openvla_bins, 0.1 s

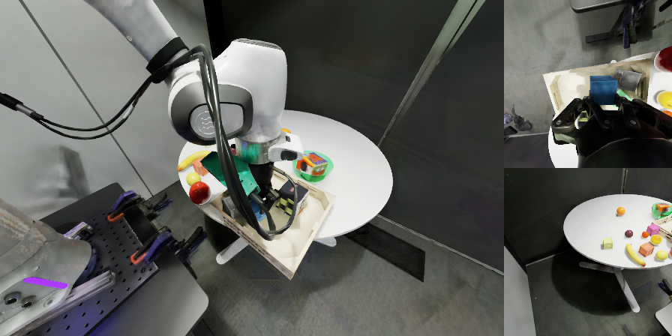R 13 99 438, 1 78 63, -65 -48 59, 48. Camera 468, -2 -76 -65

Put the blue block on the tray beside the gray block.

128 128 128 128 128 128 24
